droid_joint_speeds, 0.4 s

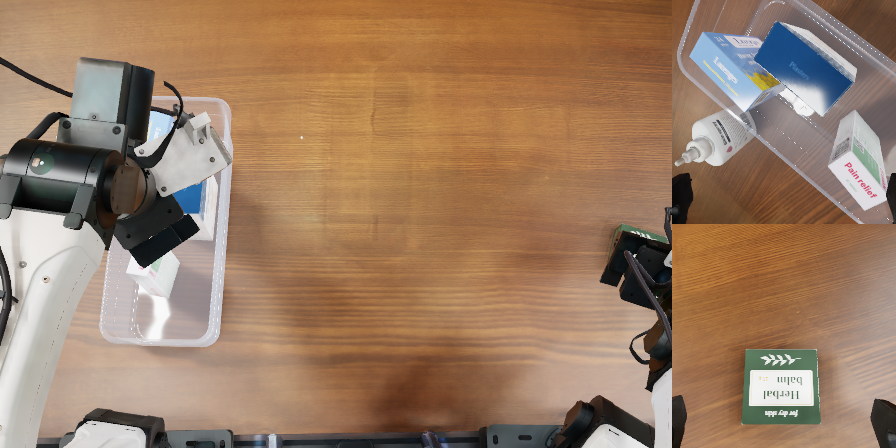R joints -31 50 19 -16 -8 -9, 229 -366 95, 64 -24 -73, -35 -94 0, 94. L joints -10 73 67 -64 -8 51, 277 232 204, 35 8 -93, -79 -51 -34, 95. Camera 6 38 904, 31 -2 -95, -2 -100 1

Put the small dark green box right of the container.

[0.01, 0.00, 0.00, 0.00, 0.00, 0.00, 0.00, 0.18, -0.42, -0.36, 0.34, 0.22, -0.39, 0.00]
